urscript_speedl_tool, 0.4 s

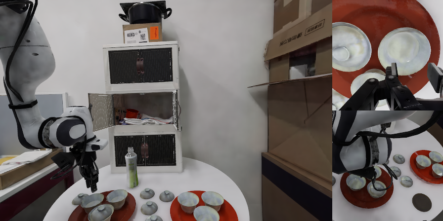R -325 349 580, 7 99 7, -75 1 66, 45. Camera 459, 0 6 100, 100 4 0

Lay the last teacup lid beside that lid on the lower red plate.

speedl(in_tool([0.004, -0.115, -0.001, 0.00, 0.10, 0.01]), a=5)
rq_move(124)
